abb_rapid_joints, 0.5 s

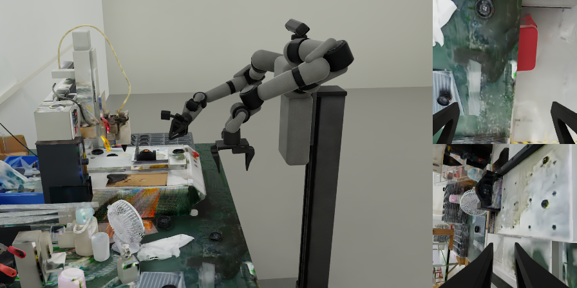R joints -10 67 -22 -108 112 32 -11, 481 -185 244, 56 73 -40, 6 -52 -86, 21. L joints -65 101 -75 -129 -1 19 -64, 280 357 313, -4 2 -100, -100 -4 4, 89. Camera 472 1804 931, -9 -94 -34, -100 9 0
T_ROB_R: MoveAbsJ [-10.1,66.8,-22.1,-107.7,111.5,31.7,-10.6], vmax, fine, tool0;
T_ROB_R: g_MoveTo 20.5;
T_ROB_L: MoveAbsJ [-64.5,101.3,-75.1,-128.7,-1.3,18.5,-63.8], vmax, fine, tool0;
T_ROB_L: g_MoveTo 89.3;

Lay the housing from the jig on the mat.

T_ROB_R: MoveAbsJ [-15.7,45.2,-23.5,-91.0,112.1,37.3,-13.2], vmax, fine, tool0;
T_ROB_R: g_MoveTo 22.0;
T_ROB_L: g_MoveTo 89.1;
